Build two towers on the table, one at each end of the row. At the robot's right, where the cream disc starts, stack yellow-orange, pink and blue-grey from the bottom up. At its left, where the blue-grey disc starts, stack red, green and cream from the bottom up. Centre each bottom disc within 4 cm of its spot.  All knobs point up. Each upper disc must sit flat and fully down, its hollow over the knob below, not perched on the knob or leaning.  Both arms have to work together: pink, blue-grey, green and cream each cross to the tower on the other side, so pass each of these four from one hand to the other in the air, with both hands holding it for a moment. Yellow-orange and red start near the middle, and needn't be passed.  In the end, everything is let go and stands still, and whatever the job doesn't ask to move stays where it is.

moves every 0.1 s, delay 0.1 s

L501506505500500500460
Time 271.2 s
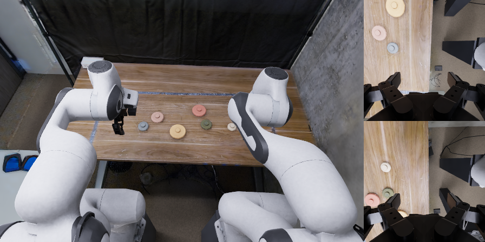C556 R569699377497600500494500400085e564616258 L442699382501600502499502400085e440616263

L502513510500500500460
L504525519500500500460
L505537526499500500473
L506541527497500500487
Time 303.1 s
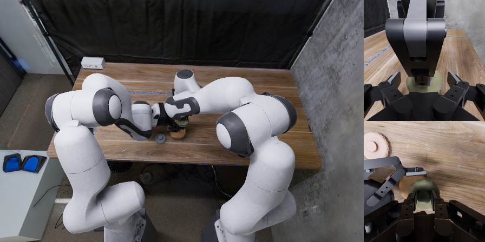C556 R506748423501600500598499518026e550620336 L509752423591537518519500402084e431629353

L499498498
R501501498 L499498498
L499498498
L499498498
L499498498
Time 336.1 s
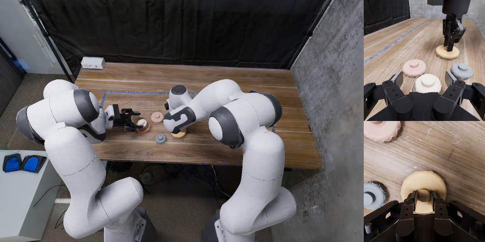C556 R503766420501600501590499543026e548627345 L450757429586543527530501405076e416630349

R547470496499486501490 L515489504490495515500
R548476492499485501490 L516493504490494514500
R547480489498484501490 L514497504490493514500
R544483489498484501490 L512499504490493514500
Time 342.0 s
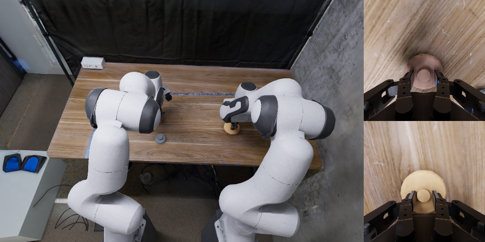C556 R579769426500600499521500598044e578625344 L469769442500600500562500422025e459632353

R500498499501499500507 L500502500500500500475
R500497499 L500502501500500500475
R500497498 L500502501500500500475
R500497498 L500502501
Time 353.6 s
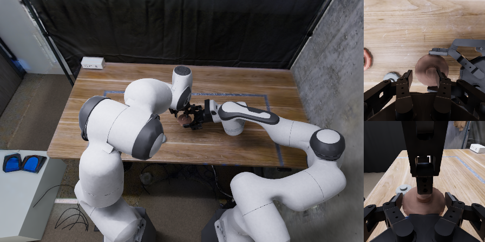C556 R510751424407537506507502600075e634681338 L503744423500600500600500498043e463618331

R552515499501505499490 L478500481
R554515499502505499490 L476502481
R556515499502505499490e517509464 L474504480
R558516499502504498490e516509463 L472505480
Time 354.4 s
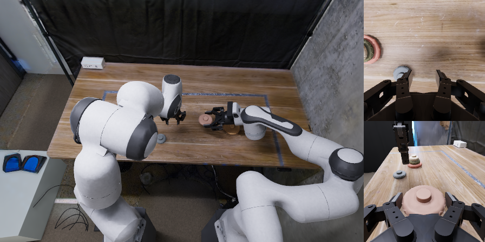C556 R539752425409538517519501598075e643681319 L491751416499600500600501500043e460616329

R556516500500505500490 L473506480500503499500
R557517501501505500490 L474507480500504499500
R559518502501505499490e506514473 L475507481499504499500
R559521502501505499490e505516474 L477508482499504499500
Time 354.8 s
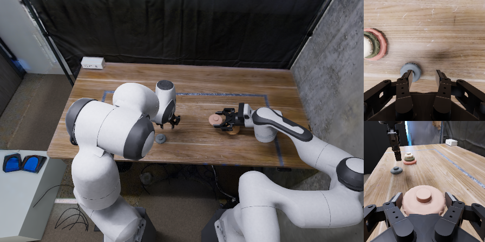C556 R553752425410538523525501597075e645682310 L484755412499600500600501500043e458615328

R556521502501505500490 L479507483499503499500
R551522502501505501490 L482506485500503499500
R537520502501504501490 L487502488500503499500
R531522501501503501490 L489503489500503498500
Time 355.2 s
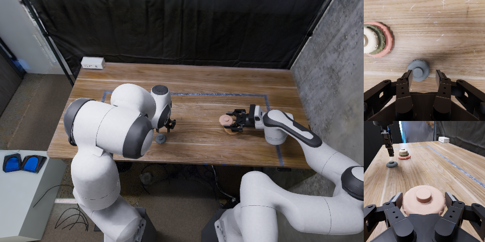C556 R567755426412538528531501595075e646683304 L479758409498600500600502500043e457615329

R526523501 L491503490499503498500
R526524500501501500490 L491504491499502498500
R525524500 L492504491
R522521499 L495503492
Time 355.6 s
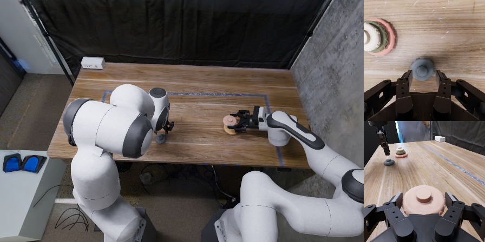C556 R571757427412538529533502595075e647685303 L477760408498600501600502499043e457615329

R518521499502501500490 L497504493
R515522498 L498505494499502498500
R514523498 L499506495499502498500
R513524498 L499508495
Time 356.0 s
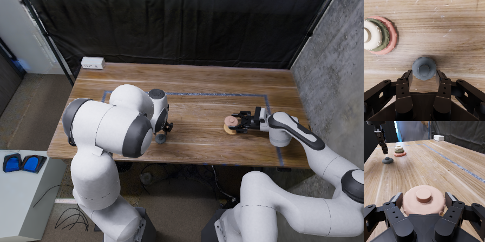C556 R573759427412538530533502594075e647686303 L476761407498600501600502499043e457615329

R514525499 L499509496
R513523499 L499509496
R513520500 L500508496
R512518500 L500507497
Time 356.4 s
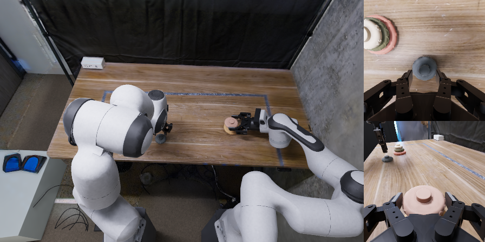C556 R573761426412537530533502594075e647688302 L475762407498600501600502499043e457615329

R512517500 L501506497
R512516499 L501505497
R512516499 L501505497
R510514499 L500504497
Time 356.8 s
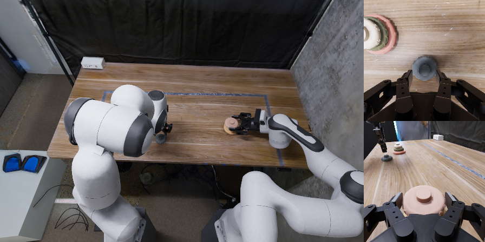C556 R575763426413538531534501594075e647689302 L476762406499600501600501498043e457616330

R506510500 L500503498
R502504501
hold
hold
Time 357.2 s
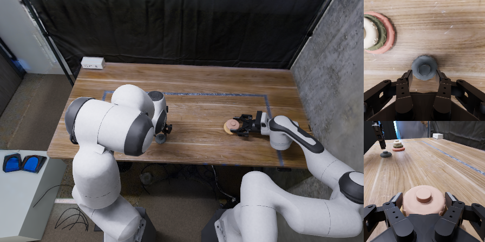C556 R576766426412537531534500594075e647690302 L476763406500600500600500497043e457616330

hold
hold
hold
hold
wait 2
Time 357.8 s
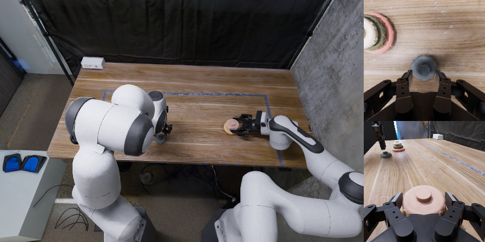C556 R576765427412537531534500594075e647691302 L476763406500600500600500497043e457616330

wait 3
R502501499
R502501499 L500500500
R502501499 L500501500
R502501499 L500502500
R502502499 L500504500
R501502499 L500506500
R501503499 L500508500
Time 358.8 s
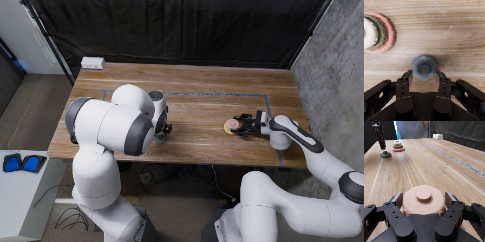C556 R576765427412537531533500594075e647691302 L476763406500600500600500498043e458616331

R500504499 L500510500
R500505499 L499511500
R499506499 L499512501
R499507500 L499512501
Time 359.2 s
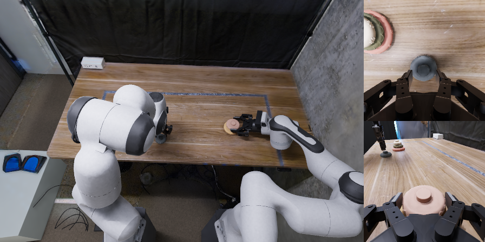C556 R577766427413537531533500594075e647690302 L476765406500600500600500497043e458617332

R499507500 L499512501
R499509500 L499511502
R499510500 L499510502
R499511501 L499509503
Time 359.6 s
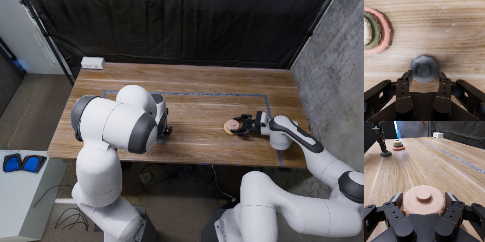C556 R577767426413538530533501594075e647691303 L476768405500600500600500498043e460618333

R499509501 L500507503
R499506502 L500505503
R499505502 L501503503
R499505502e500510498 L501503503
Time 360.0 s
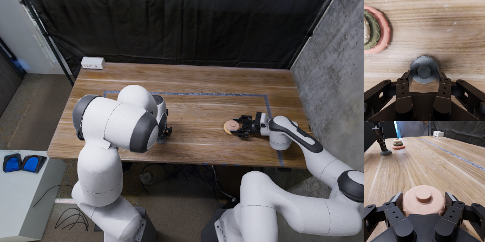C556 R577768426413538530533501594075e647691303 L476769405500600500600500497043e460618334

R499505502 L501503504
R499505502 L500503504
R499504502 L500502504
R499504502 L500501503
R499504502 L501501502
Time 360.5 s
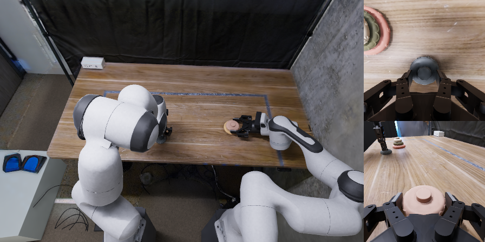C556 R577768426413538530533501594075e647691303 L475769406500600500600500497043e460619335

R499504502
R499504502
R499504502
R499504502
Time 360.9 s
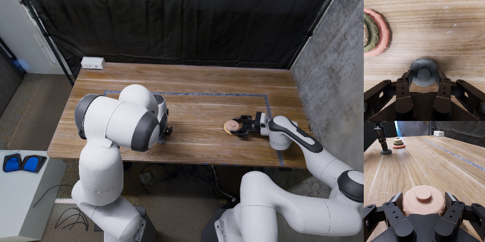C556 R577768426413538530533501594075e647691303 L476770406500600500600500497043e461619335

R499504502
R500501501501501501514 L500499499500500500460
R500498500501501501505 L500499499500500500460
R500498500501501501510 L500499499500500500460
R500498500501501501509 L499499499500500500470
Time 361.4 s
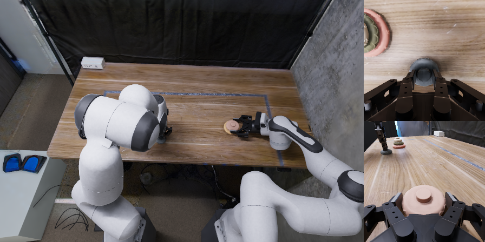C556 R577769426413539530532500595082e647691303 L476769407500600500600500497025e461619335

R500497500 L499500498499500500475
R500497500 L499500498499500500475
R500497500 L499500498499500500475
R500497500 L499500498
R500497500 L499501498
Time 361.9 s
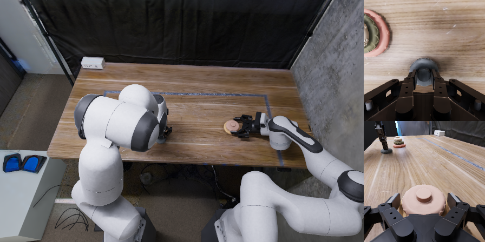C556 R577769426413539530532500595085e647691303 L476769407500600500600500497025e460619335

R499497500 L499501498
R499497500 L499501498
R498497500 L499500498
R501489499 L499493498
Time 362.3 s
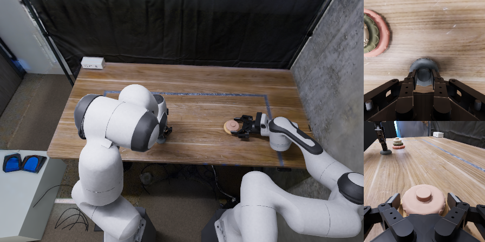C556 R577769426413537531534500594085e647692302 L476769407500600500600500497025e460619335

R503482498 L499486498
R500470496 L500474499
R495462492 L502463500
R480466489498496499500 L502461500
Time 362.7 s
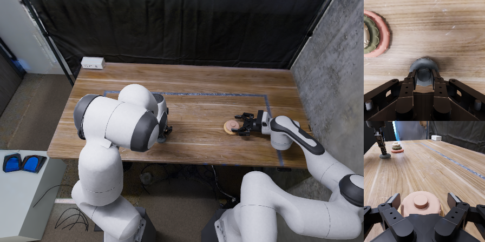C556 R577761428412535533535499594085e647692300 L476767408501600500600499497025e459618334

R467474487498493498500 L503464499
R459484487497491496500 L502472497
R454493489497491496500 L506475499
R452499492497491495500 L509476503
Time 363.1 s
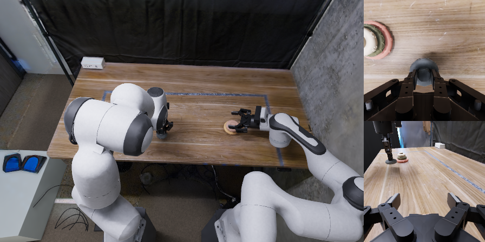C556 R567751425410532528530499596085e647690300 L478760409502600500600498496025e457616330

R451503495497492494500 L512474506
R464506496497494494500 L509477505
R464507497497494494500 L511479507500499503490
R463507496497494494500 L512481509500499503490
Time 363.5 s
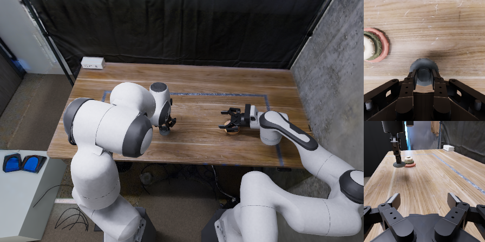C556 R553750424408532522523499597085e646690306 L483755413502600500600498496025e457615329

R458507496497493494500 L515481512500499503490
R466508497498494494500 L512485510500498503490
R464508497498494494500 L514488511500498504490
R462508498498494494500e491478536 L516491511499498504490
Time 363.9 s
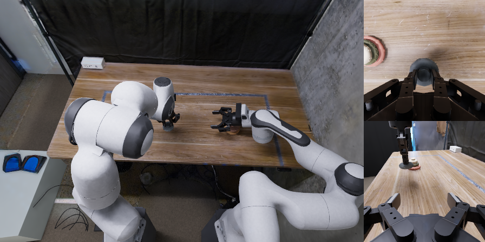C556 R542750424407532517518500598085e645689313 L488751417503600501600497496025e458616329

R457508497498493494500e489478539 L520493513499499504490
R466508497498494494500 L516495511499499504490
R464508498498494494500 L517497510499499504490
R463508498498494494500 L517498508499498504490
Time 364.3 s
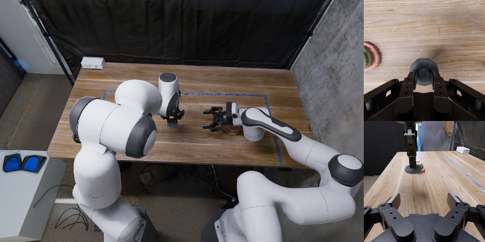C556 R530750423406533512512499599085e643689321 L493749420503600500600497495025e460617331

R459507499498493494500 L520497508499498504490
R467507499498495495500 L515497506500498504490
R469508501498495495500 L515497504500498504490
R473508502498496495500e484479533 L512497502500498504490
